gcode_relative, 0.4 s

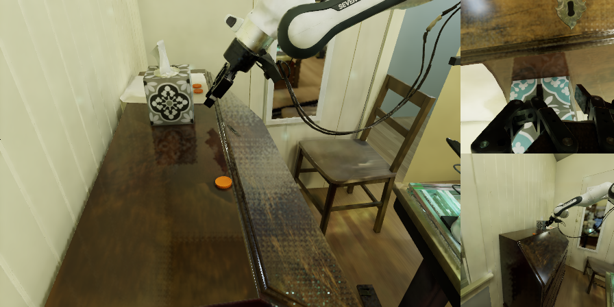R 749 -135 449, 58 4 -81, -5 100 1, 48. Camera 643 598 744, 6 -84 -54, -100 -7 0

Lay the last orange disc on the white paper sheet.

G91 G1 X-11.8 Y111.1 Z-2.0 A-0.1 B0.1 C0.1 S46.9
